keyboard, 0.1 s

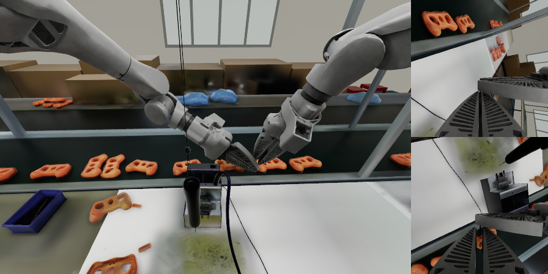R 169 347 409, -27 93 24, -91 -33 26, 13. L 153 360 387, 83 51 -21, 45 -85 -29, 2. Base. Camera 579, 0 54 84, 100 0 0

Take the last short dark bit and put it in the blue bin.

R> d1 r3 w2 L> x2
